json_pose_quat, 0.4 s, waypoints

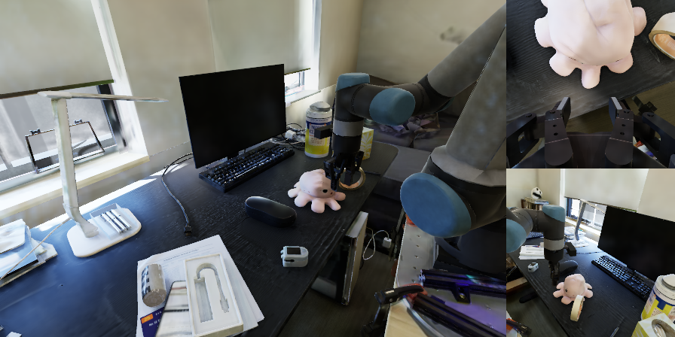R 315 -70 102, 0 0 -100, -45 -89 0, 46. Camera 157 626 489, 50 -75 -44, -84 -54 -5
{"arm": {"position": [0.315, -0.070, 0.102], "rotation": [0.001, -0.973, 0.233, 0.001], "gripper": 0.046}}

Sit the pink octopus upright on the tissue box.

{"arm": {"position": [0.323, -0.076, 0.023], "rotation": [0.002, -0.972, 0.233, 0.003]}}
